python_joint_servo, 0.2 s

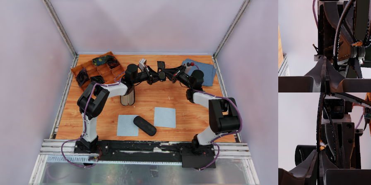R joints 8 92 41 54 -39 95, 391 -112 252, 67 74 4, -2 7 -100, 3. L joints -35 114 68 43 34 -89, 367 -103 223, 36 -93 -4, 3 -3 100, 0. Camera -166 12 957, 50 2 -87, 2 -100 -1
right.servo_j([0.146, 1.603, 0.724, 0.935, -0.687, 1.662])
right.gripper.move(0.003)
left.servo_j([-0.609, 1.988, 1.183, 0.755, 0.600, -1.549])
left.gripper.move(0.000)

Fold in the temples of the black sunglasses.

right.servo_j([0.146, 1.605, 0.727, 0.924, -0.699, 1.652])
right.gripper.move(0.000)
left.servo_j([-0.548, 2.032, 1.190, 0.818, 0.665, -1.561])
